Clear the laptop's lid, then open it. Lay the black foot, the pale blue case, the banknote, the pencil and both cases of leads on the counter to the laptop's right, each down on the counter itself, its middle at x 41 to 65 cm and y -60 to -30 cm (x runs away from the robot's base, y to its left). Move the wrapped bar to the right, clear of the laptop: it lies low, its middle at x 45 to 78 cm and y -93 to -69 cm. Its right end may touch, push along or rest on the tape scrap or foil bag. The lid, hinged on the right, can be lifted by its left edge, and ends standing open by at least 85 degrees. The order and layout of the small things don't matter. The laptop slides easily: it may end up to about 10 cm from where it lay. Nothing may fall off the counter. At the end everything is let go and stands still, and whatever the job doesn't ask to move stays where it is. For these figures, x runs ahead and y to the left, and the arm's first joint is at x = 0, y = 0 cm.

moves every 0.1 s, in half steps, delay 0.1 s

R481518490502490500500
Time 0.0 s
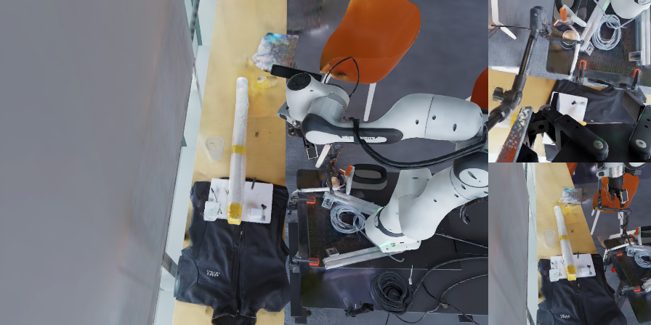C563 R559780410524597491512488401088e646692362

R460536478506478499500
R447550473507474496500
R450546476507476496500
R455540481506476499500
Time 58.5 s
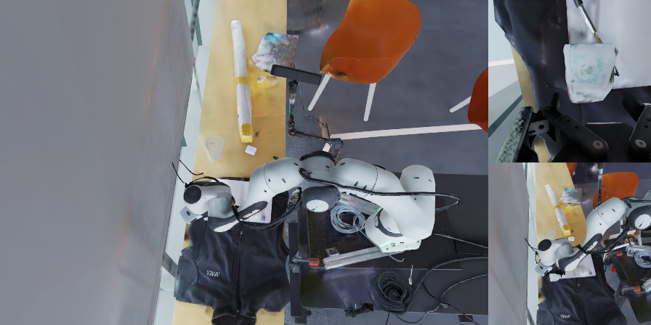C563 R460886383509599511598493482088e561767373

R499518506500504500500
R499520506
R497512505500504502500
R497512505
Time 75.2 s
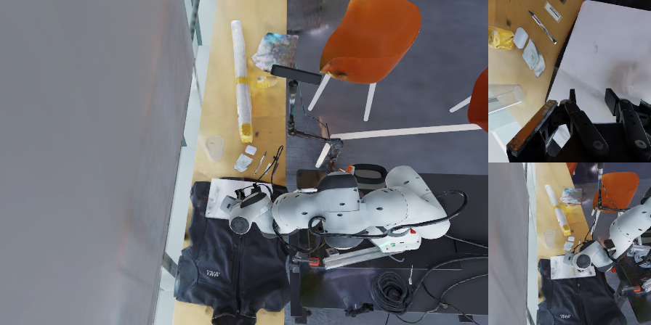C563 R498881399506578563524560424045e569742336

R473498442512522516500
R477496450512520516500
R480498457511516512500
R485498467508512510500
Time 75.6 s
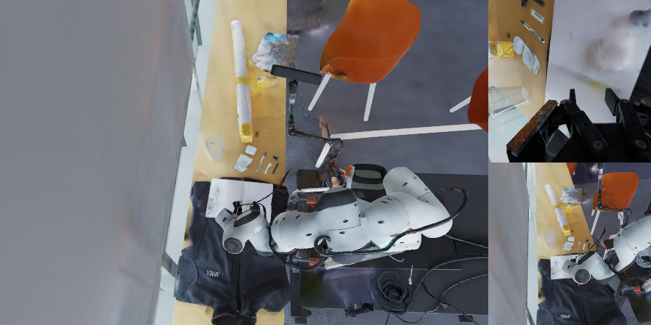C563 R494880387507573568506567426045e570746328

R490498484506506507500
R492498490505506505500
R491500488503508505500
R489500480505506505500
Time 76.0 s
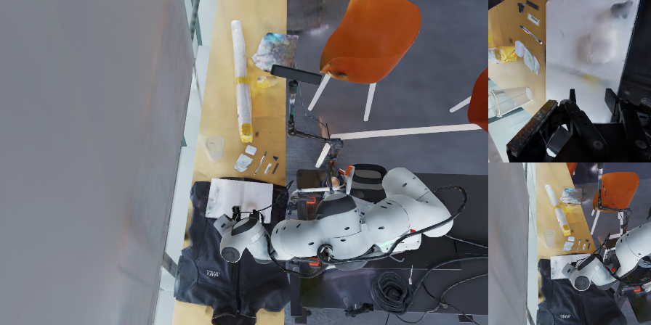C563 R492880384508572569499570428045e571749324

R492500483503504505500
R495500489503504505500
R492498492503506503500
R492498490505506503500
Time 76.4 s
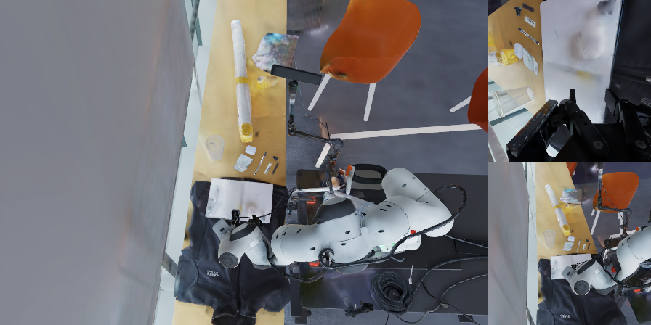C563 R491880381508570570495571430045e571751322

R493500487503504503500
R496500493
hold
hold
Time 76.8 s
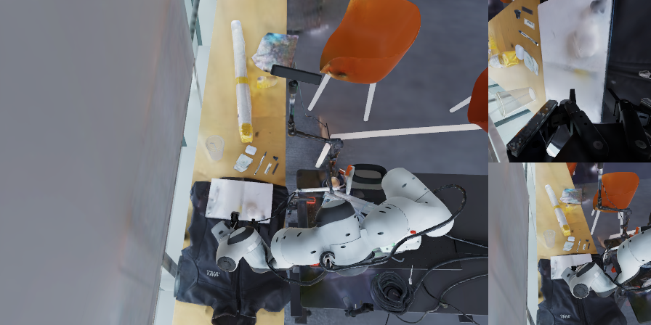C563 R490880379509570571492572431045e571752322

hold
hold
R500524510
R502546520
R501552522
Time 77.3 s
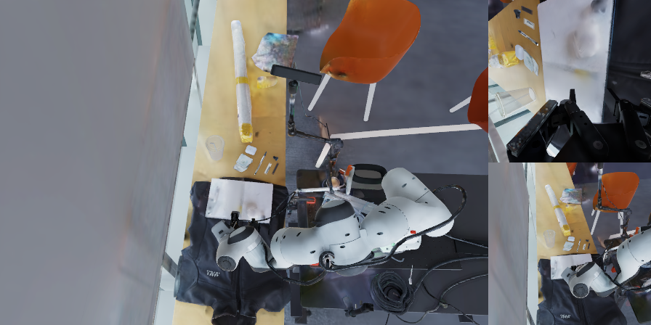C563 R491884381509570571493572431045e570754322

R499538513
R499512504
R501506506
R500506510
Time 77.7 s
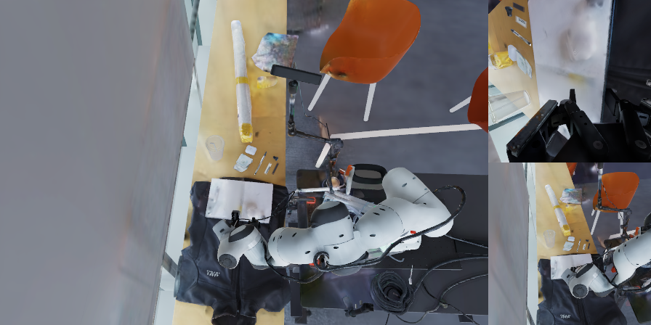C563 R491888383508570571492572431045e569758323

R501504514
R501500514
R502498518
R504492518
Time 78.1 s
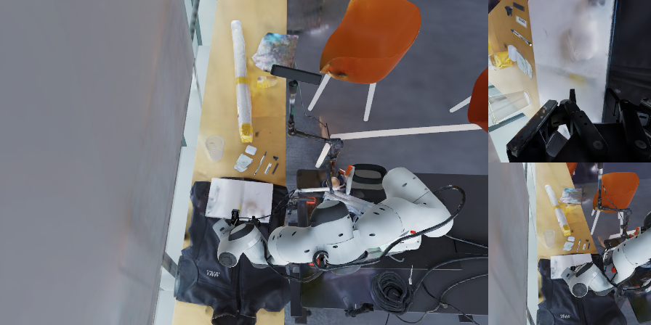C563 R491888385508570571492571430045e568757324

R503486514
R502478510
R500472508
R500472510
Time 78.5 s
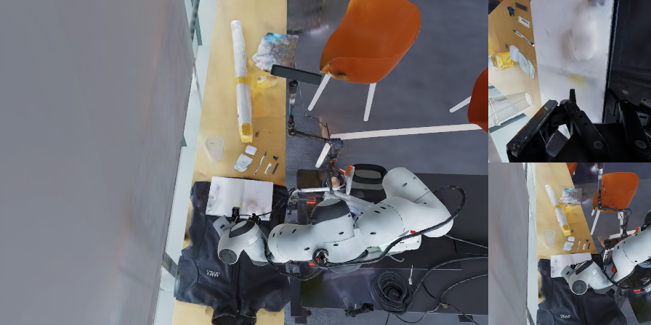C563 R491886386508570570492571430045e568756324

R502472510
R502482508
R501490506
R501496506
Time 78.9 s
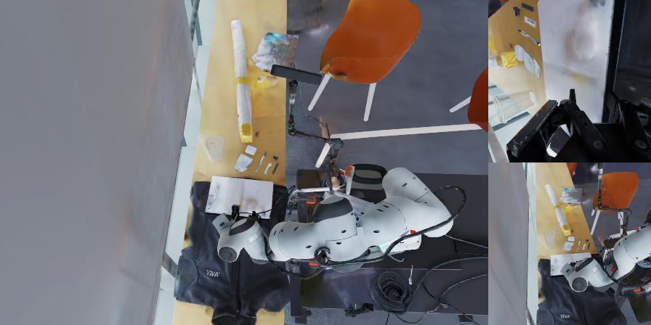C563 R491882387508570570492571430045e569753324

R501496504
R501496504
R501496504
R501498504
hold
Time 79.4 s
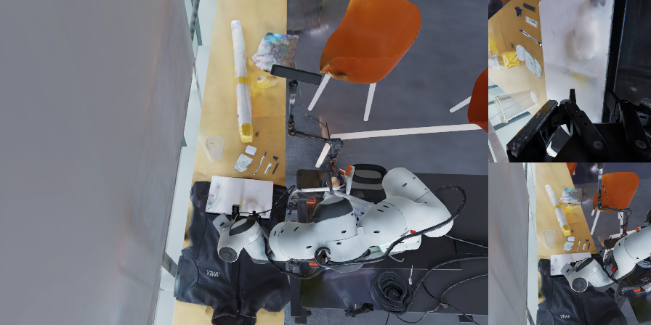C563 R491882388508570571492572431045e569753324

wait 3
R499504496
R498510492
R500518498
R502522508
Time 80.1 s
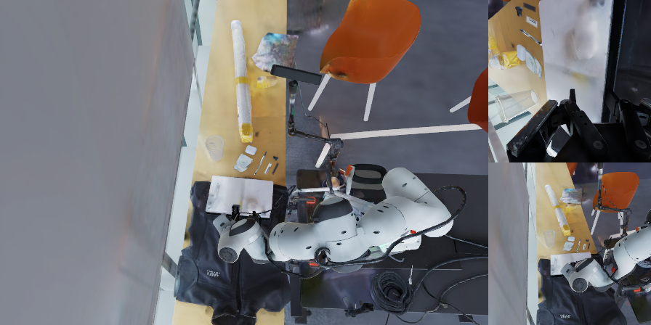C563 R491883387508569572492572431045e569754324

R503522516
R500518518
R499498513504500499500
R499478506510498498500
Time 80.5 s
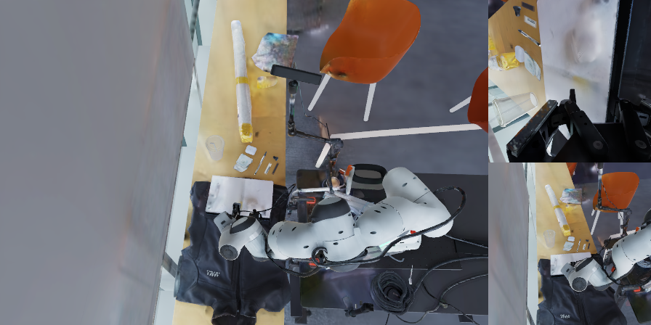C563 R492885391508569572493573432046e569755324

R502450508514500499500
R503434514512500499500
R505428523508500498500
R504430530506500499500
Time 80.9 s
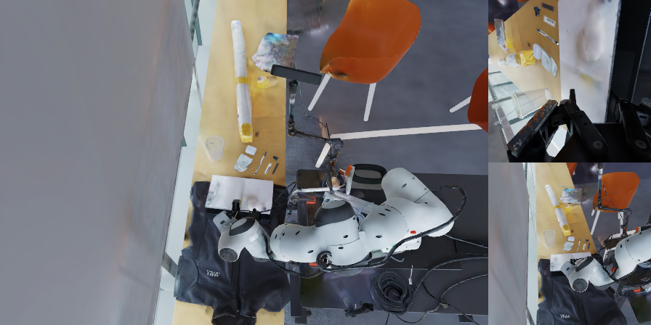C563 R492873394508562578493579438046e571751322

R505434534506500499500
R508436535506500499500
R508472519
R504506501
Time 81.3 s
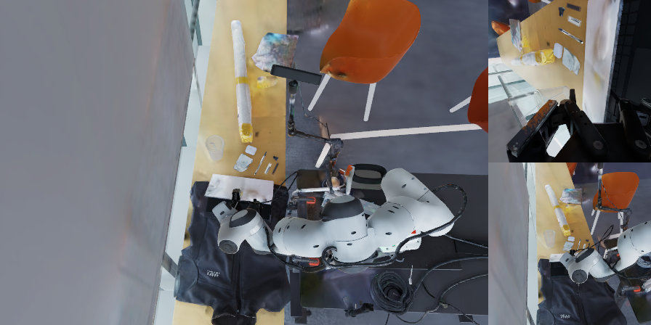C563 R492861401509559580493581442046e573746322

R502526491
R498524492
R498520492
R498520492
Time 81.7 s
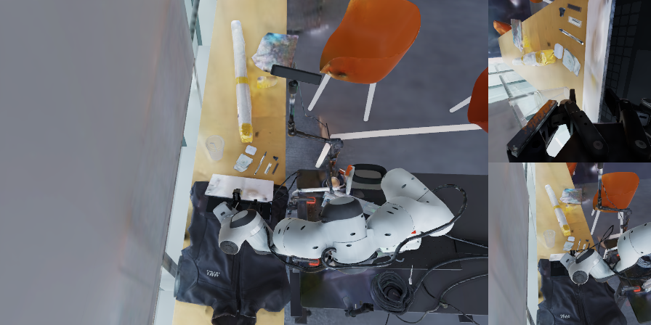C563 R493864400509558581494581442046e573747322

R499520494
R499514494498500500460
R499510494498500500460
R501508494498500500460
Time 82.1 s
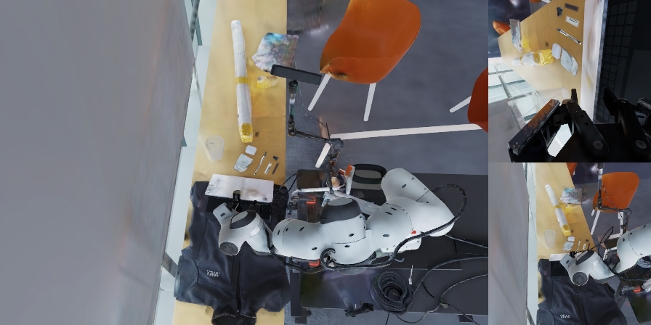C563 R493866400509558581494581442031e572748322

R501506496498500498469
R501506496498500498480
R501506496498500500490
R500504498498502500495
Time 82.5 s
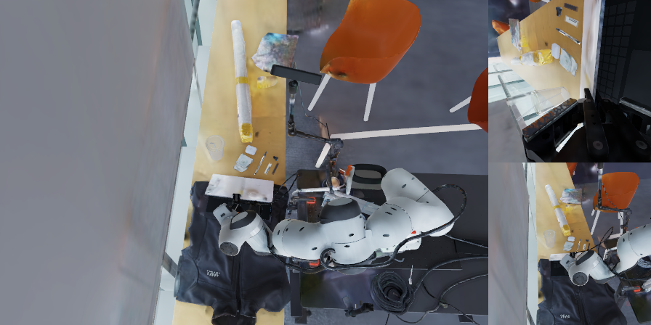C563 R493866400509558581494581442005e572748322

R500504498498502500495
R500504498500500500495
hold
hold
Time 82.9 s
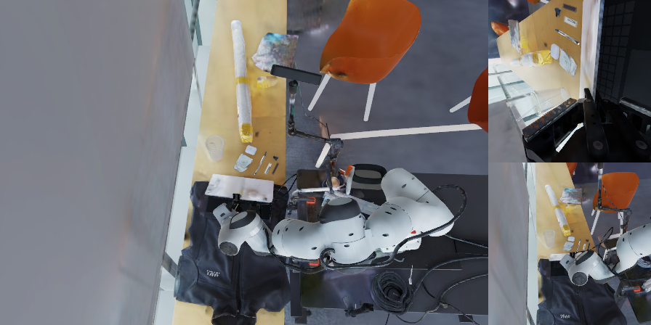C563 R493866399509559581494581442005e572748322

hold
hold
R503482516484500501495
R505464532466500503495
R507448550456500503495
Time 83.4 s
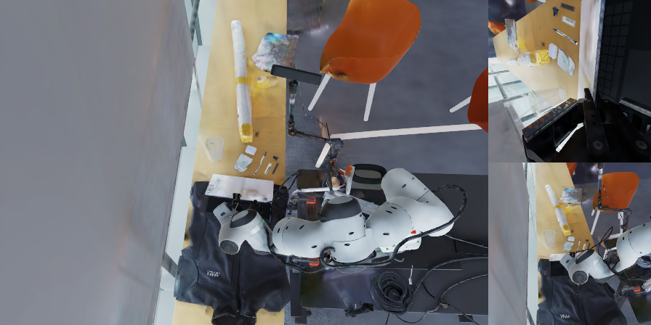C563 R493865401508567574493574433005e573743327

R508448554460500503495
R506462546464500504495
R505466544462500504495
R507466550458500503495
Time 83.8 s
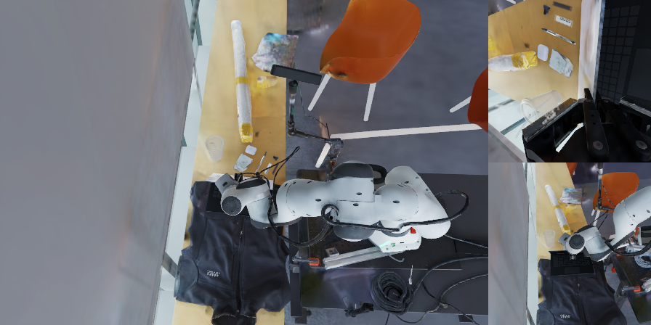C563 R494856412506585552490552415005e576727346

R508470554458498503495
R506476554460498503495
R506480554462500504495
R504484556460500505495
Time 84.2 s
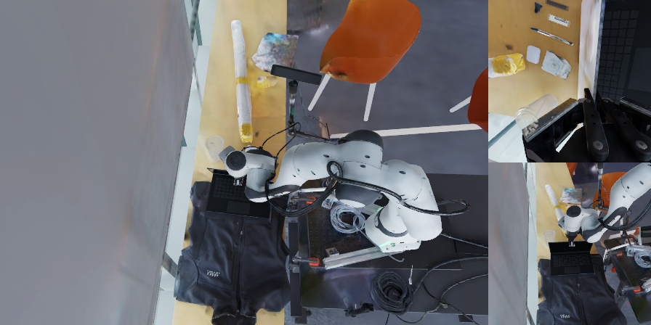C563 R496851424503597525489525404005e580720366

R504486556460498505495
R503492553462498504495
R501496543468498503495
R499498531476498501495
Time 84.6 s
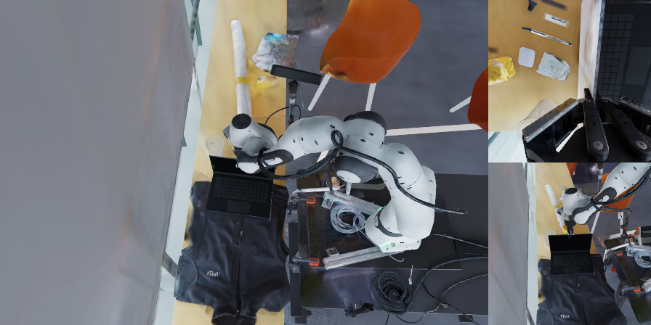C563 R497850435500600499488499401005e583721380

R497498515486498501495
R497498513488500503495
R497498515488500503495
R498500521486500503495
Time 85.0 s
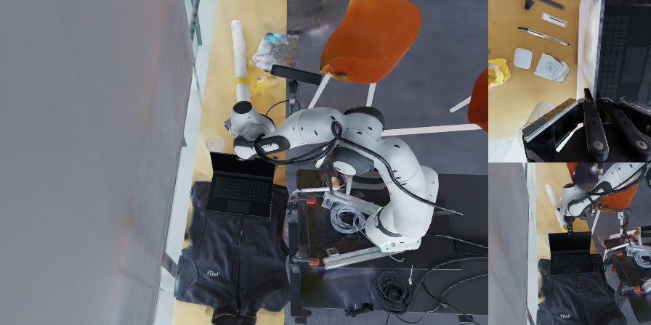C563 R498850438499599489488489401005e583724387

R498500517490498500495
R497500513492498500495
R497500513490500502495
R499500515488500503495
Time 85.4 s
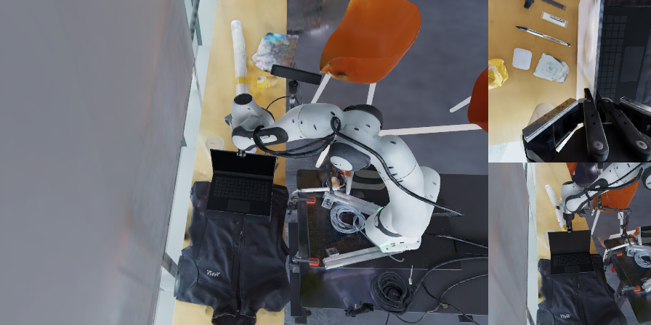C563 R498851441499599484489484402005e583727391

R499498513492500502495
R497498505498498500539
R496496499500498500539
R498498500500500500536
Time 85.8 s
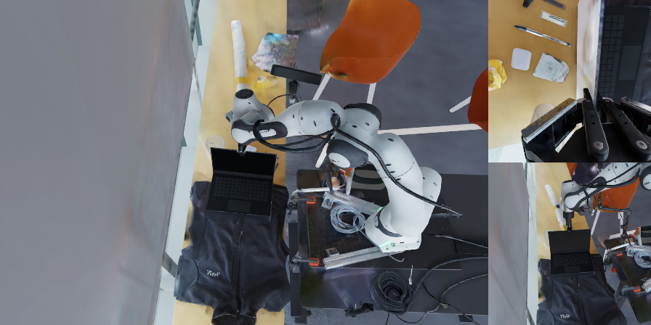C563 R497851443498598479489479403018e583729393

R500498502500500500526
R502498502500500500516
R500498500500500500506
hold
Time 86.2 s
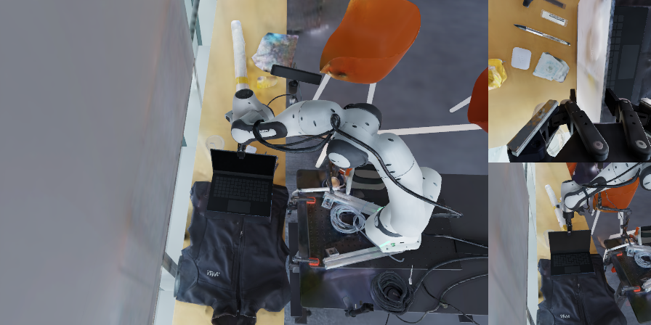C563 R497851443498598479489479403044e584728393

hold
R500474498504500499500
R501450496508500498500
R502434491510500498500
R504440491510500498500
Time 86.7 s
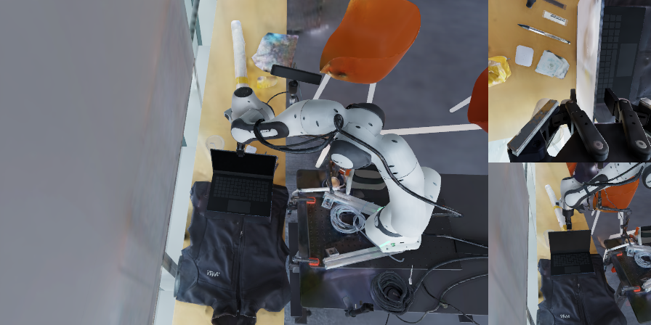C563 R497841442498599483489483402044e585724390

R503448497510500498500
R503448497510500498500
R503468497506500499500
R504492499
